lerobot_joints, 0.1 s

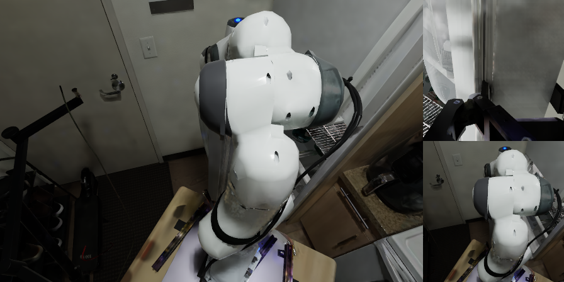R joints 56 0 -31 -128 -4 138 28, 519 236 304, 17 2 -99, -3 100 1, 68. Camera -197 1 950, 54 26 -80, 44 -90 0
{"j1.pos": 56.3, "j2.pos": 0.5, "j3.pos": -31.0, "j4.pos": -127.7, "j5.pos": -4.5, "j6.pos": 138.2, "j7.pos": 28.4, "grip.pos": 77}

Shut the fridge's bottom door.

{"j1.pos": 50.6, "j2.pos": -0.6, "j3.pos": -35.6, "j4.pos": -129.9, "j5.pos": -1.4, "j6.pos": 137.6, "j7.pos": 8.4, "grip.pos": 38}
